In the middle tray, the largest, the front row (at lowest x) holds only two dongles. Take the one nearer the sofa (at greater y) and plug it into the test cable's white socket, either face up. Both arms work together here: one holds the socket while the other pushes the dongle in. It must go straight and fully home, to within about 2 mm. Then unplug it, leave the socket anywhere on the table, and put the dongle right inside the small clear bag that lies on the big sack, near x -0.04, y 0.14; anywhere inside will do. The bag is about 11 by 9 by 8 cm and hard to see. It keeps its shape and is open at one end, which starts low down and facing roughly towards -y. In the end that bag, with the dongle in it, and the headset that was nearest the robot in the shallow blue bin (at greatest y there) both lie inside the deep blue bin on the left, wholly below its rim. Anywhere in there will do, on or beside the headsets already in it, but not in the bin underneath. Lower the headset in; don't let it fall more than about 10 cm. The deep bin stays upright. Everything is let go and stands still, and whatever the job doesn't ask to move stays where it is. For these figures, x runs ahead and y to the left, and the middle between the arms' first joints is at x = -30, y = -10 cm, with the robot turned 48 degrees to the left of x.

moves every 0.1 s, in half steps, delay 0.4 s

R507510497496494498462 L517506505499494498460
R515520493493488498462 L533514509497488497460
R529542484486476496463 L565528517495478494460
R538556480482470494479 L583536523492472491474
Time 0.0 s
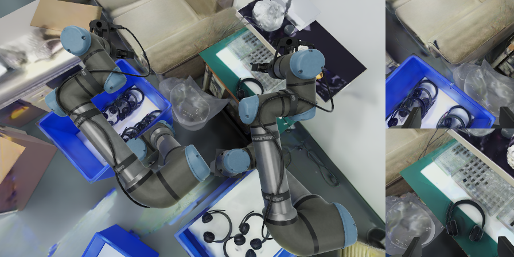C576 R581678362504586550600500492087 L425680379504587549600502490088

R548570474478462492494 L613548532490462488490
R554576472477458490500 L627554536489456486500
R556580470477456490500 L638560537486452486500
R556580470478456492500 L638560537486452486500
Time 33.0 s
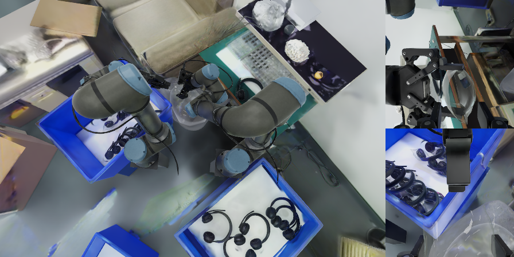C576 R480763378442581510517500599076 L464751380591537484463593507045

L340466455510498566500
L340464455510500566500
L337464455511498568500
L337462455511498568500
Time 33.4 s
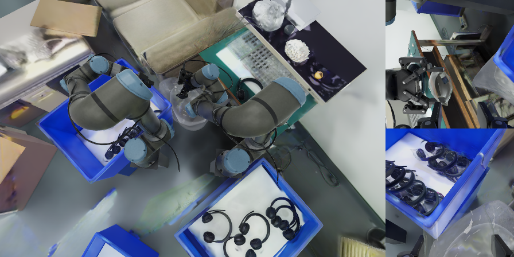C576 R480763378442581510517500599076 L438745375578562487439579510045

L339466448510496564500
L344470438508496558500
L353478421506492549500
L359482409505488545500
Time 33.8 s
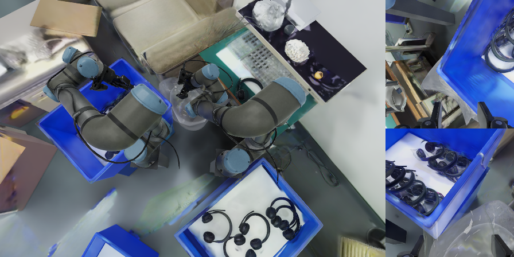C576 R480763378442581510517500599076 L409738367545589493412546514045

L372492390502482534500
L380496381501480527500
L396506368501476514500
L403508362500476510500
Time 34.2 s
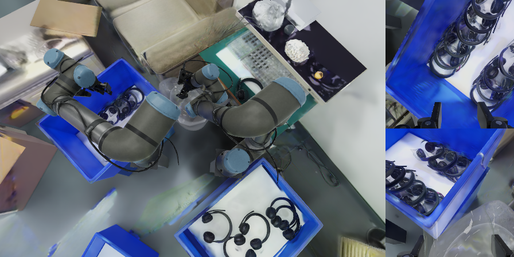C576 R480763378442581510517500599075 L382733355514599498402514511045

L414514356500474503500
L418514355498472501500
L429516349499470498500
L435518344500468500500
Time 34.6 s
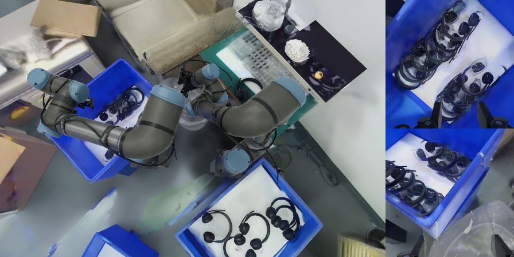C576 R480763378442581510517500599075 L362733332501600500400501497045

L451518339499468498500
L463518337499466498500
L484516335499464498500
L498514332499460498500
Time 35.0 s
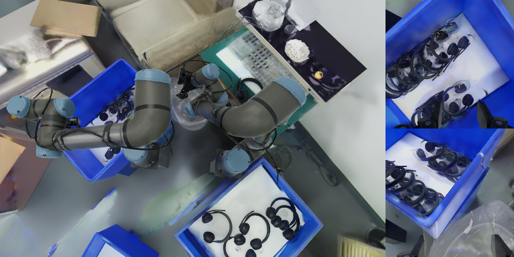C576 R480763378442581510517500599075 L348735305500600500402500479045

L519516333499460498500
L531516335497460497500
L551514340497460497500
L560512346497458497500
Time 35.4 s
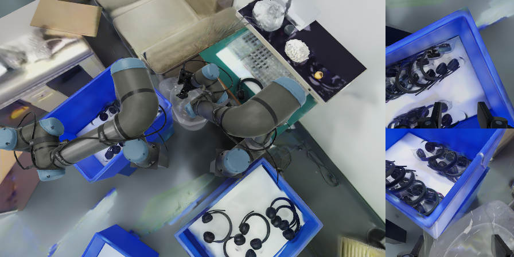C576 R480763378442581510517500599075 L344738276500600499409500458045

L574512350497458497500
L580512350497458497500
L590512357499458496500
L597512362497458497500
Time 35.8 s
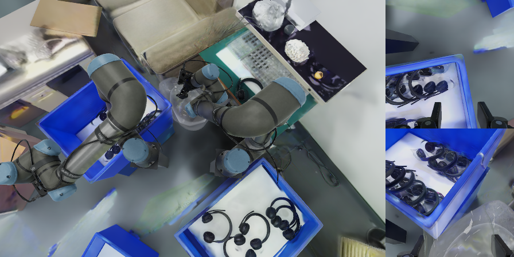C576 R480763378442581510517500599075 L351740247503600498423501436045

R487498500500494497490 L608510373497456497500
R473496501499490493490 L618510379496454495500
R447494504501478486490 L629512393496452495500
R434494507500472482490 L635510400495452494500
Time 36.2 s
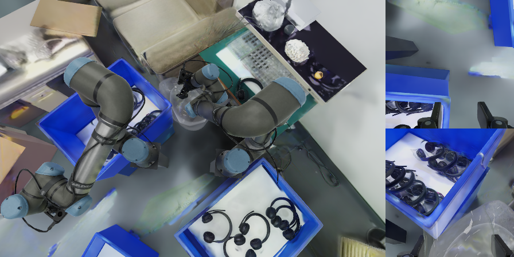C576 R480763378442581510517500599075 L366742221505600498443501418045

R412492509502464477490 L647508417495452494500
R405490510501460476490 L653508428495452494500
R397494509504458473490 L658506441495452494500
R398498511504458473490 L660510450495452494500
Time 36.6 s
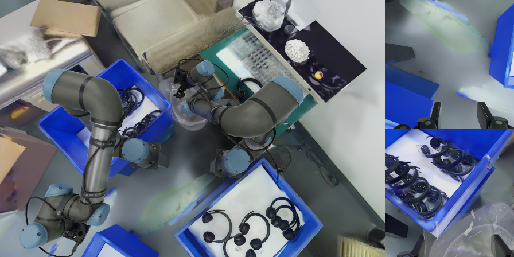C576 R473762378447585504506499600075 L389743200508600496469499405045

R397508509505462475490 L664510457497452493500
R398510511507464477490 L665510459495452494500
R399518509510466477490 L663510460497454493500
R401522511511466478490 L665510459495454491500
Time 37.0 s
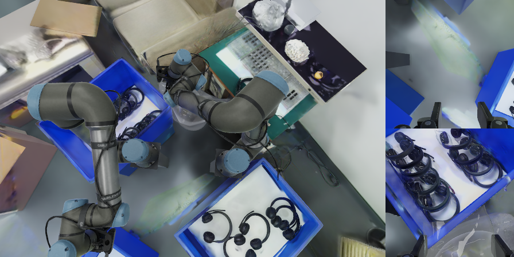C576 R455761380462592494480498598075 L416744188513599496498497400045

R401528511512466480490 L663510460495456491500
R401528511512468480490 L665510462495454491500
R401530511512468480490 L663512463497456493500
R401530511512468480490 L663514463498456491500
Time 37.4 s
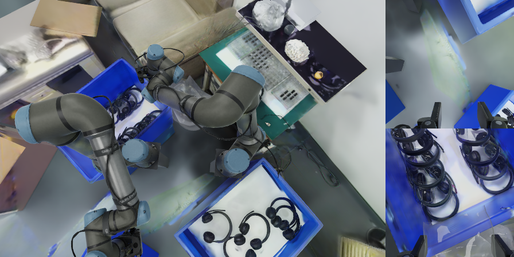C576 R437763382478597492459498591075 L446746181519598498527493404045

R404530511512468480490 L647514468498462491500
R406530512512470480490 L629514472498466491500
R425524509510476484490 L593512481501476494500
R444518507507482489490 L568508486499482496500
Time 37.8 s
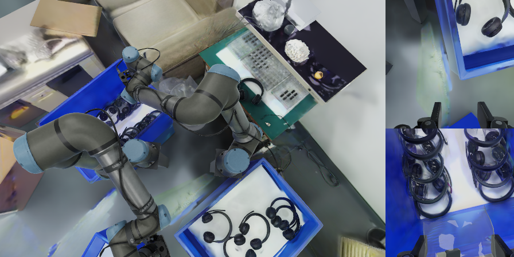C576 R419768384491600496441498581075 L475747174524597501552488415045

R474508503503492495490 L533504494500492497500
R488504502 L516504497
L503504500
hold
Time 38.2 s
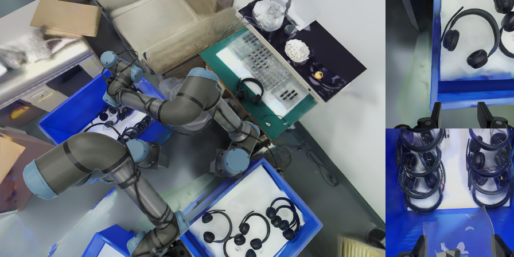C576 R404773386501600502429499570075 L494749170528596505565485425045

hold
hold
hold
hold
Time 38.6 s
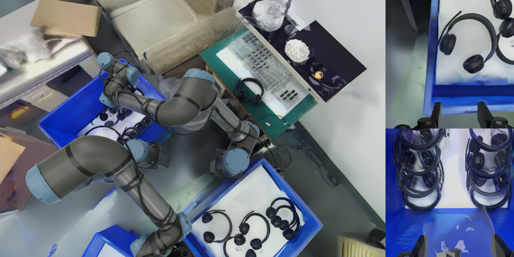C576 R403773386502600503428500569075 L496749169529596506566485426045

hold
R498518501 L514508504500494503495
R497536500 L526516507498486504495
R496568501500498500490 L550528511495476507495
R496590498 L564536512494470505500
R496620498 L577542515493466508500
R496638498500498500490 L577544515493464508500
R497650500 L578544514492464509500
R500652500 L578544514492464506500
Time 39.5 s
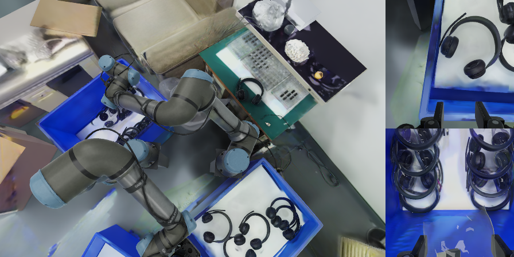C576 R402783386502600503428500569075 L503754171525597507575485435040

R502652499 L579542515492464506500
R504654499 L578542517493464508500
R502654499 L578544517492464509500
R500652500 L578544514492464509500
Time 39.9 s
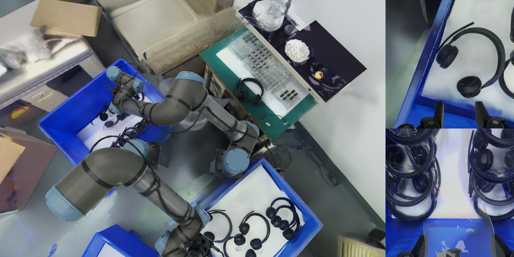C576 R401808386502600503427499568075 L517762174518598507588487454040

R500640500 L578544514493464508500
R500628500 L578544514493464508500
R500602500 L577544515493464508500
R500584500 L578544517492462509500
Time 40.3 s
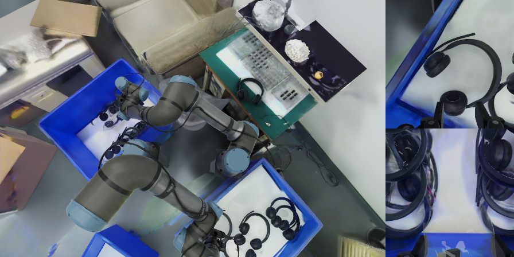C576 R401836386502600503427500568075 L531770177512599506596490475040

R500568500 L577544515493464508500
R500564500 L575546516493464508500
R500558500 L564554512494470505500
R500550500 L554558510494476505500
